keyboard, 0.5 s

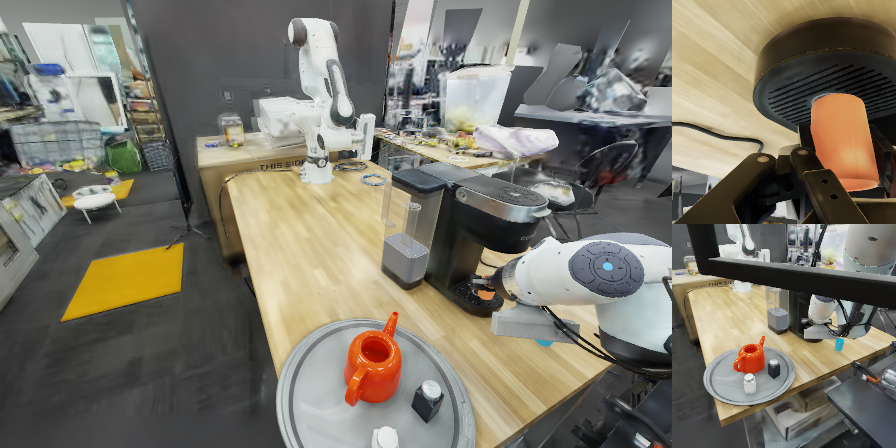R 372 456 491, 11 72 68, -99 1 15, 37. Camera 531, 0 50 87, 100 -1 0

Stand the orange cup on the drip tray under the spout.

> f11 w4 x30
